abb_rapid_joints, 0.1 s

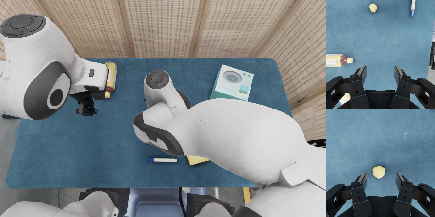R joints 12 11 21 -138 -7 148 85, 413 24 103, -1 0 -100, -100 2 1, 53. L joints -10 -33 6 -147 4 114 35, 368 231 321, 0 0 -100, -100 -6 0, 51. Camera 162 -13 867, 35 3 -93, 9 -100 1
T_ROB_R: MoveAbsJ [12.2,11.2,20.7,-138.1,-6.8,148.3,84.6], vmax, fine, tool0;
T_ROB_R: g_MoveTo 52.5;
T_ROB_L: MoveAbsJ [-10.0,-33.2,6.4,-147.0,3.8,113.8,35.4], vmax, fine, tool0;
T_ROB_L: g_MoveTo 50.6;

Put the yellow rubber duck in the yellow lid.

T_ROB_R: MoveAbsJ [13.0,13.0,20.1,-136.9,-8.6,149.0,86.3], vmax, fine, tool0;
T_ROB_R: g_MoveTo 52.3;
T_ROB_L: MoveAbsJ [-9.6,-34.2,6.9,-146.6,4.4,112.3,36.1], vmax, fine, tool0;
